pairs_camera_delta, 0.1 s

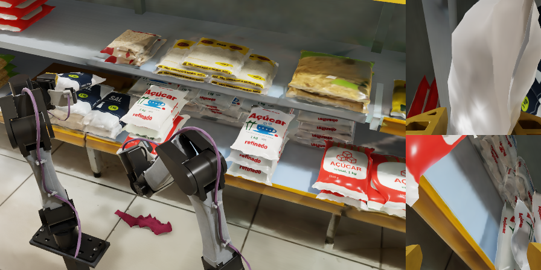R -98 77 1260, 37 -30 88, 54 -69 -47, 74. L -477 -167 1345, 21 -55 81, 2 83 56, 35. Camera 958, -1 -77 -64

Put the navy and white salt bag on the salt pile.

R: position x=-23 y=+9 z=+3 rotation rx=+2.3 ry=+4.1 rz=-9.3 grip=-1 | L: position x=+19 y=-48 z=+6 rotation rx=+11.0 ry=+0.7 rz=+5.7 grip=-35
